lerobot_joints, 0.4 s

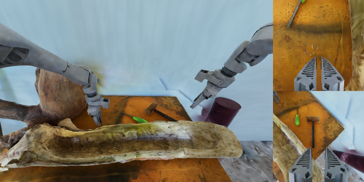R joints 83 -69 -156 -110 69 -53 31, 380 -343 206, 30 17 -94, 74 -66 12, 60. L joints -46 36 150 -89 -49 22 -46, 390 282 23, 0 -1 -100, -100 2 0, 20. Base. Camera -117 24 581, 87 -1 -50, -1 -100 1
{"right_j1.pos": 83.4, "right_j2.pos": -68.7, "right_j3.pos": -156.2, "right_j4.pos": -110.4, "right_j5.pos": 69.5, "right_j6.pos": -53.1, "right_j7.pos": 31.2, "right_grip.pos": 50, "left_j1.pos": -45.7, "left_j2.pos": 36.3, "left_j3.pos": 149.6, "left_j4.pos": -88.7, "left_j5.pos": -48.6, "left_j6.pos": 22.0, "left_j7.pos": -46.1, "left_grip.pos": 16, "forward.pos": 0.0, "left.pos": 0.0, "turn_left.pos": 0.0}

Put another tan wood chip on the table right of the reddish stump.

{"right_j1.pos": 83.4, "right_j2.pos": -68.7, "right_j3.pos": -156.2, "right_j4.pos": -110.4, "right_j5.pos": 69.5, "right_j6.pos": -53.1, "right_j7.pos": 31.2, "right_grip.pos": 50, "left_j1.pos": -47.0, "left_j2.pos": 36.3, "left_j3.pos": 149.8, "left_j4.pos": -90.2, "left_j5.pos": -48.0, "left_j6.pos": 22.8, "left_j7.pos": -46.3, "left_grip.pos": 17, "forward.pos": 0.0, "left.pos": 0.0, "turn_left.pos": 0.0}
